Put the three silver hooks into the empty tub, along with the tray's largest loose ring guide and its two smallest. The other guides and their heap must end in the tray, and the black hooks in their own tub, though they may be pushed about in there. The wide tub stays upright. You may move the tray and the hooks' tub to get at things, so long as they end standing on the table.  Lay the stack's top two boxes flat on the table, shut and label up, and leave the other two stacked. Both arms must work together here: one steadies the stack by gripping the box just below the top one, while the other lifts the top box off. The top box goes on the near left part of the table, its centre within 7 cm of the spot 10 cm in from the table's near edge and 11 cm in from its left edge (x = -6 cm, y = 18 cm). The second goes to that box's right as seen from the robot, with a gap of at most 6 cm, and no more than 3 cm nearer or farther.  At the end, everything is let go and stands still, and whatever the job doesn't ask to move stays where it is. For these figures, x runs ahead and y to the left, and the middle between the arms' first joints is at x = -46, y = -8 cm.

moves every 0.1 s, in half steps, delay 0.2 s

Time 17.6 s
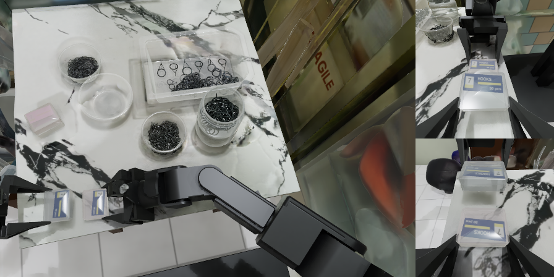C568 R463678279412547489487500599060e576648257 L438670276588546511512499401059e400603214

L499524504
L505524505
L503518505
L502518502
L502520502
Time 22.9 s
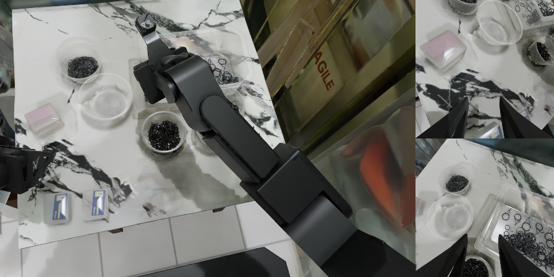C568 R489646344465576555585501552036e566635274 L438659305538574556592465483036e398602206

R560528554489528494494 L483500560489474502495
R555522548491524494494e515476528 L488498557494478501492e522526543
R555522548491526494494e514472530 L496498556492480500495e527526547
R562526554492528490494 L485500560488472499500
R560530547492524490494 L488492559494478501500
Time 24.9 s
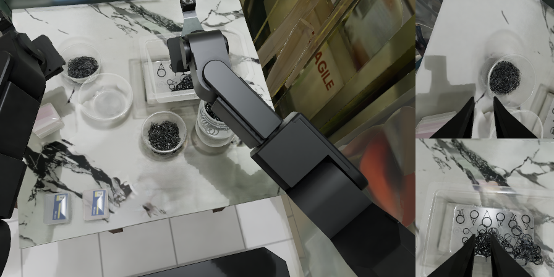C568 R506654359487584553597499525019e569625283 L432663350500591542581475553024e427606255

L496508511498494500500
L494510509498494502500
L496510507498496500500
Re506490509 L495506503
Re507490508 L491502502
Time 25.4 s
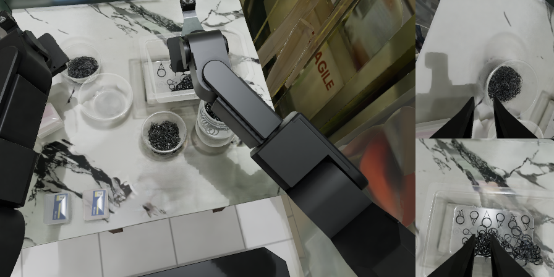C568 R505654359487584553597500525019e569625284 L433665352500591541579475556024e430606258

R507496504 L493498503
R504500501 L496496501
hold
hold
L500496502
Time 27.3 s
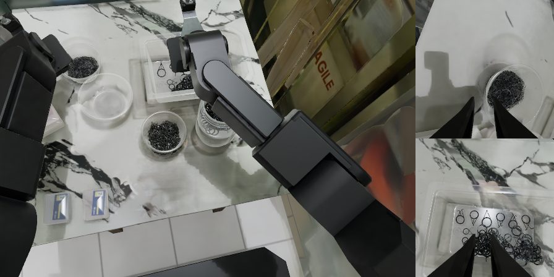C568 R505654359487584553597499524019e569624285 L433670354499591541579476556024e434605261

L502516502
L500512500
L500508498
L500504500500498500495
L500502500500498500495
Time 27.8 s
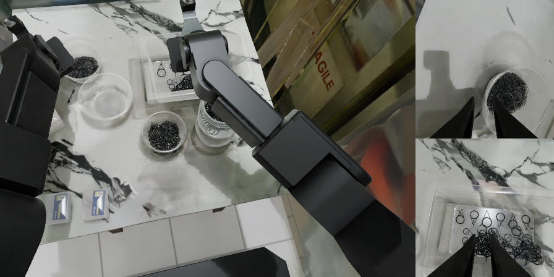C568 R505654359487584553597499524019e569624285 L433672355498591541579476556023e436605262

L502502498498500500490
L502502498498500500490
L502502500500500500492
L500504498500500500495
L498504498498500500495
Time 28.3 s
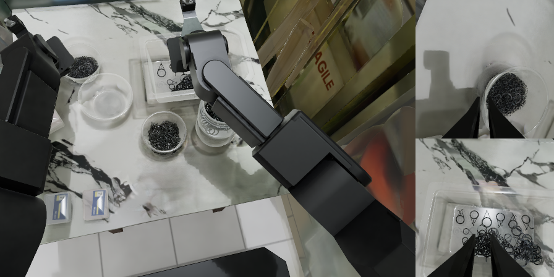C568 R505655359487584553597499524019e569624285 L433671355498591541579476556007e436605262

L498504498498500500495
L496504497500498500495
L500504498500500500495
L500500498500500500505
hold
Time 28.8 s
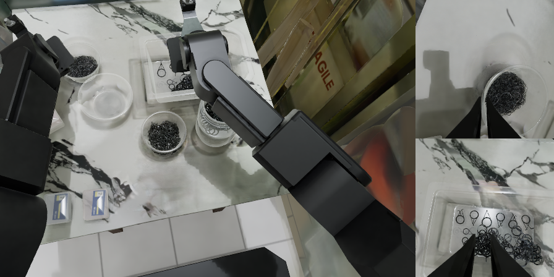C568 R505655359487584553597499524019e569624285 L433671355498591541579476557006e436605262

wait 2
L498484502
L495468503
L490444500
L475424493
L459414481505502503500
L455414470505502505500
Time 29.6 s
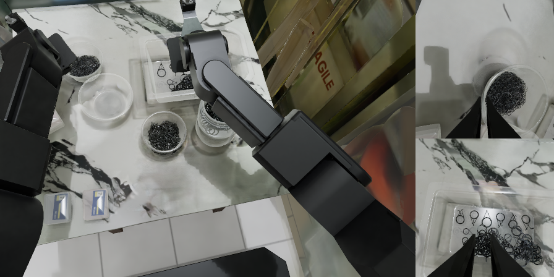C568 R505655359487584553597499524019e569624285 L434665353501592539578475558006e432605259

L473430455507504506500
L494452443505508503500
L506478452504508503500
L510484451504506503500
L516484442504506501500
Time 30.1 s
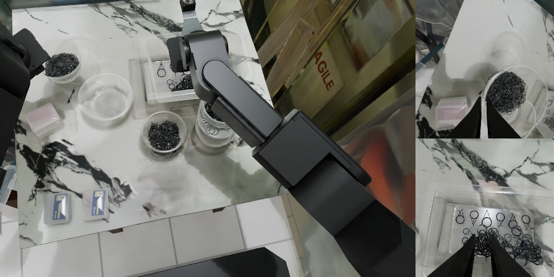C568 R505654359487584553597499524019e569624285 L430653340500592539579476557006e419605247

L508484451504506503500e473520453
L507488446504506503500e477522452
L518486443504506499500
L511484449504506501500
L507486448
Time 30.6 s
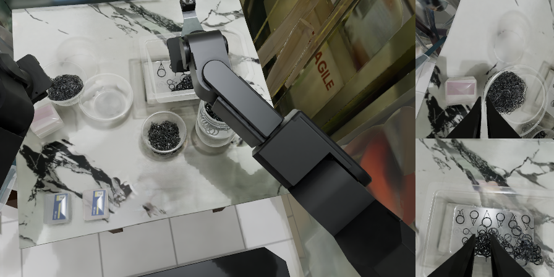C568 R505655359487584553597499524019e569624285 L434653327501592539581476553006e414609238

L512486441504504501500
L511486449504506501500
L509490447502504500500
L514490442504504501500
L510490451504506501500
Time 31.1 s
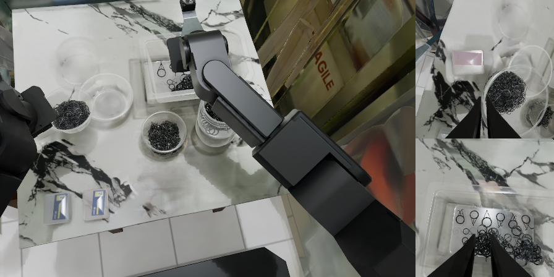C568 R505655359487584553597499524019e569624285 L438653314502592539582476551006e410612228

L513514458502506500500
L514528462504506503500
L513526468
L505530485e508524481
L499528506504502501500
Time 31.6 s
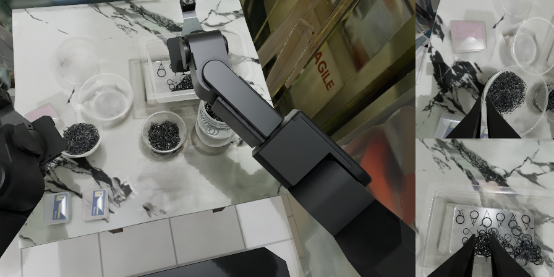C568 R505655359487584553597499524019e569624285 L443660303504592539585476547006e409616220

L507538508
L509534504
L505524507
L499522506
L502524502
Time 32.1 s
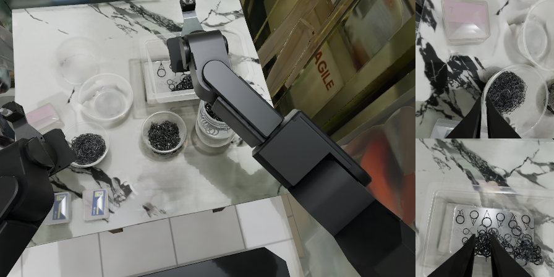C568 R505655359487584553597499524019e569624285 L443666303504591541586476545006e411620217

L504520503
L501514506
L499514506
L499516504
L501514504
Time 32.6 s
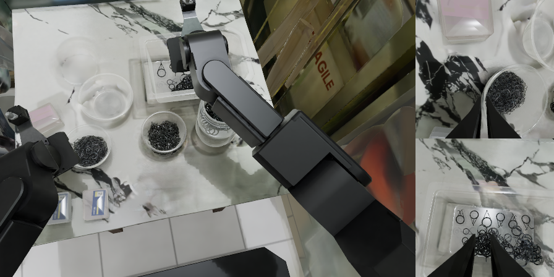C568 R505655359487584553597499524019e569624285 L444670303504591541586476545006e412622217

L501508504
L501506504
L500504502
L500504502
L500504502
L500506502
L500506502
L500504500
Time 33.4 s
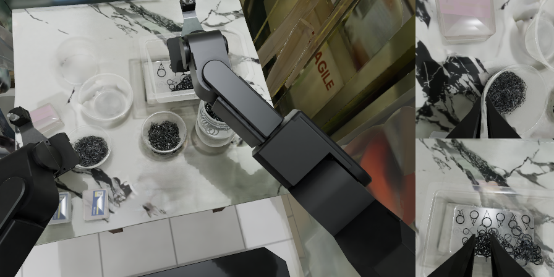C568 R505655359487584553597499524019e569624285 L444671304504591541586475546006e412623217

L500504498
hold
hold
L500502500500502500518
L500502498500502500518
L498500498500500502511
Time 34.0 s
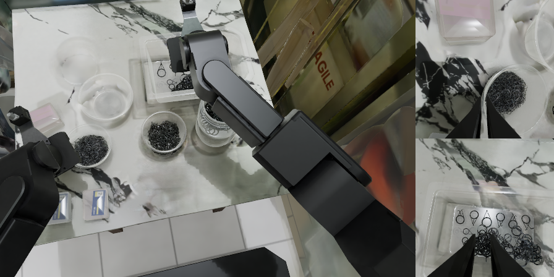C568 R505655359487584553597499524019e569624285 L444671304505591541586475545012e413623217

L500494502
L503494505
L504494503
L496466497500506502496
L487440493498510502500
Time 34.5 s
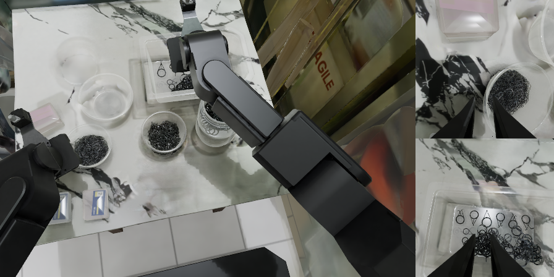C568 R505655359487584553597499524019e569624285 L444673303504592540585476546022e412622217

L480442500498522508500
L473468501495530513500
L488494498489532514500
L492502498487532514500
L485500503487530514500
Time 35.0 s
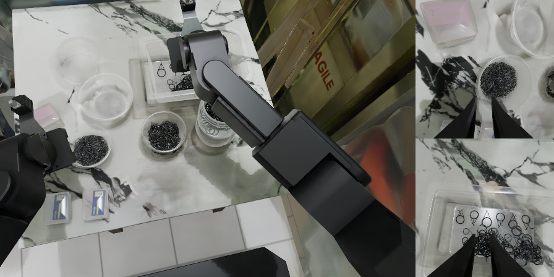C568 R505655359487584553597499524019e569624285 L447665303511594531596482522019e408614221

L481498504487528514500
L483500505489528514500
L485500505489530514500
L489502504487530514500
L490502508489528514500
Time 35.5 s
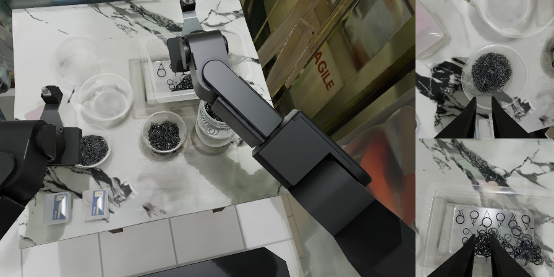C568 R505655359487584553597499524019e569624285 L449665303511598518599490494019e407608227

L496504509489530512500e502462539
L506508509488532510500e505460544
L504510509487532512500
L502518509487532512500
L501522506492520509500
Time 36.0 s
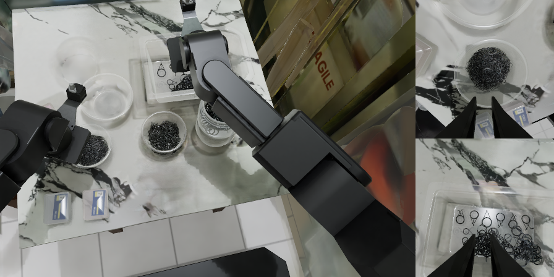C568 R505655359487584553597499524019e569624285 L450666304505600505593497464019e408601235

L494518507497506505500e507480524
L491516504499504504500e502476519
L489512504499504506500
L489514504497504504500
L495516503
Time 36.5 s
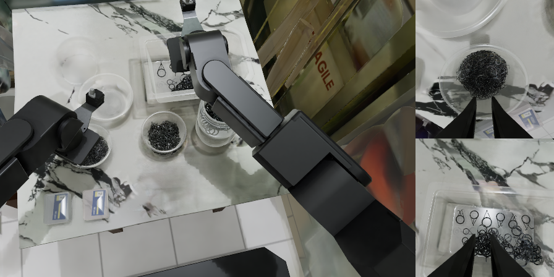C568 R505655359487584553597499524019e569624285 L451671304502600501588499453019e410598241

L499510506500502502500
L497506504e503484513
L497504504e502484511
L493496503
L495496505
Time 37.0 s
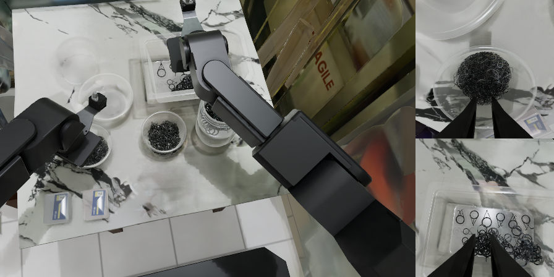C568 R505655359487584553597499524019e569624285 L451674304501600499587498450019e411597242

L495496505
L495498505
L495496505
L497496504
hold
hold
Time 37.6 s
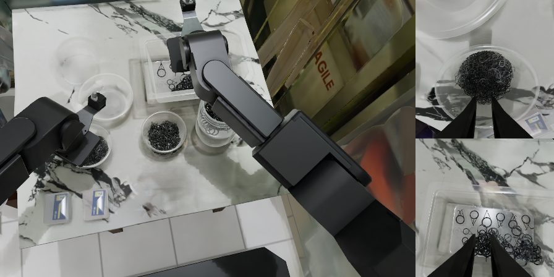C568 R505655359487584553597499524019e569624285 L450673304501600499587499450019e411596243

hold
L500506502
L500512502500504500500
L500518502
L504520501498504500500
L505520497e507494514
L503516495e506492511
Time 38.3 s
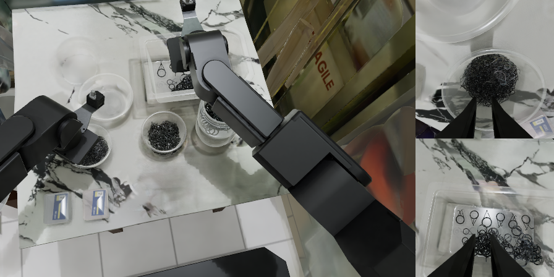C568 R505655359487584553597499524019e569624285 L450674306501600501586500449019e411596243

L501508494
L503504496
L505506497
L505504497
L502504498
L503504496
L502502498
L503502496
L503502496
hold
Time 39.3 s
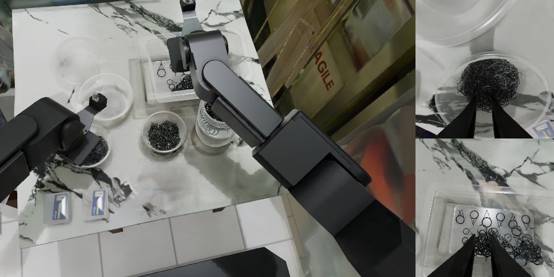C568 R505655359487584553597499524019e569624285 L450676306500600500585500448019e412595245

hold
L502500500500502500495
L502500500500502500495
L500500500500500500493
L500500500500500500494
L500500500500500500495
L500500500500500500495
L500500500500500500495
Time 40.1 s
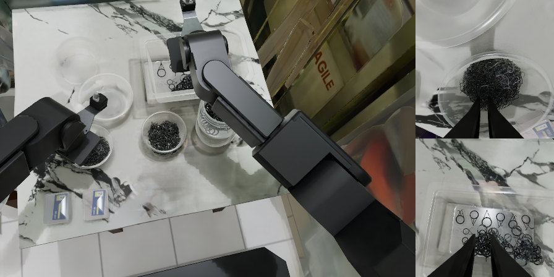C568 R505655359487584553597499524019e569624285 L450676306500600500585500448008e412595245

L500500500500500500495
L500500500500500500506
hold
hold
hold
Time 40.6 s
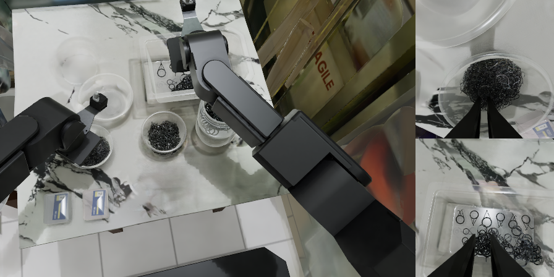C568 R505655359487584553597499524019e569624285 L450676306500600500585500448008e412595245

hold
L499482506
L499464512
L507432534
L513406556
L524400572509502498500
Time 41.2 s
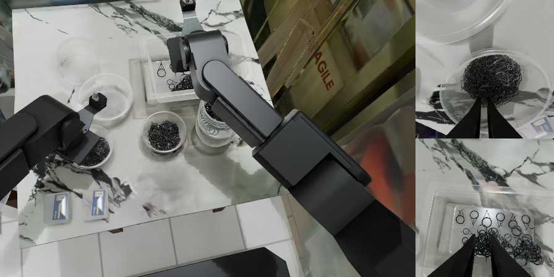C568 R505655359487584553597499524019e569624285 L449672306499600496586499449008e413592247

L525410575506502499500e527442549
L517448575e539454555
L508478579503496505500
L506502560500494502500
L502526549500494502500
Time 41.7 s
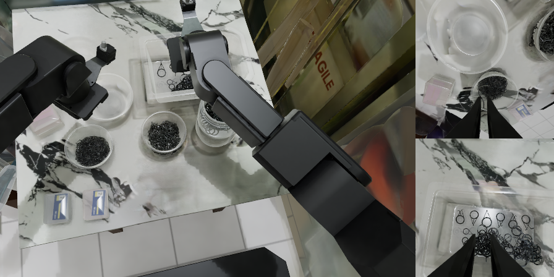C568 R505655359487584553597499524019e569624285 L457655324501600500584499446008e420584257

L498540551500492502500e553500542
L499544545500492502500e555502540
L495542536499494506500
L489534530502494502500
L487534522502494502500
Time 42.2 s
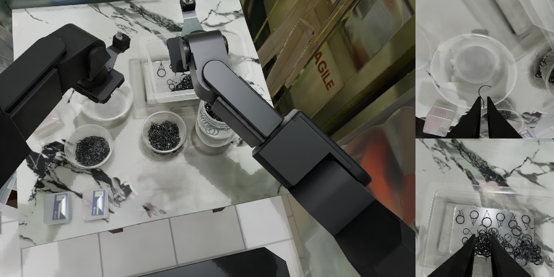C568 R505655359487584553597499524019e569624285 L462664334502600500585498448008e433585267

L487534512497494504500
L490524510
L492518509
L489516502
L488520498
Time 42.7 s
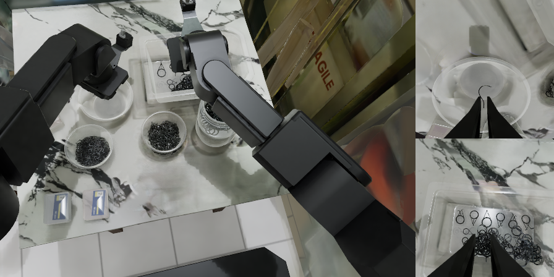C568 R505655359487584553597499524019e569624285 L462670338501600500587499450008e440588271

L490520500
L494518501
L494516501
L492512500
L492506500
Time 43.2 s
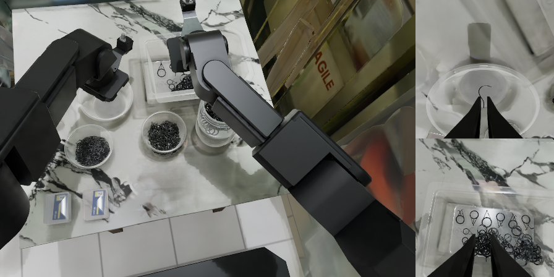C568 R505655359487584553597499524019e569624285 L461674338501600500587499450008e442590271

L494502501
L494502499
L494502499
L494502499
L496502499
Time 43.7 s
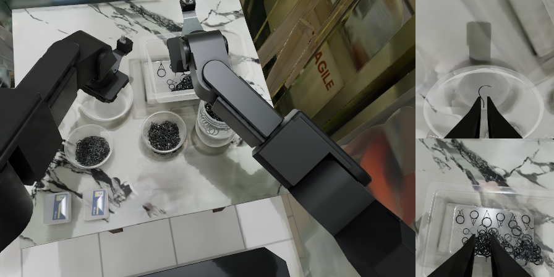C568 R505655359487584553597499524019e569624285 L461675338501600499587499450008e443591271

L496502499
L496500499
L496500499
hold
L496500499
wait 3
L498500500500500500518
L500500500500500500518
L500500500500500500511
hold
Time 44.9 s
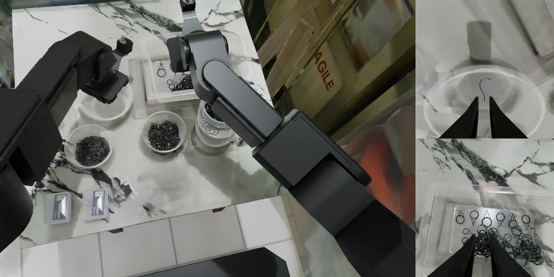C568 R505655359487584553597499524019e569624285 L461675338501600499587499450023e442591271

hold
hold
L496470471
L492440443
L491418427503506496500
L499404434505506495500
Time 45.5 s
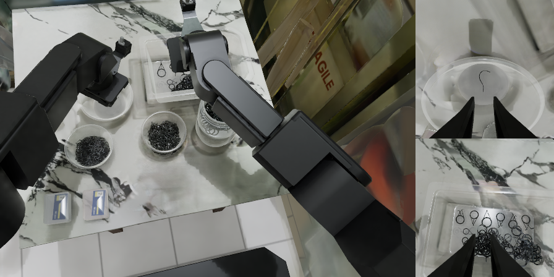C568 R505655359487584553597499524019e569624285 L457670330497600498588501453024e434588266

L522428435504508493500
L522456433504508493500
L514502442501506494500
L509530457e485502485
L509542465e497506495
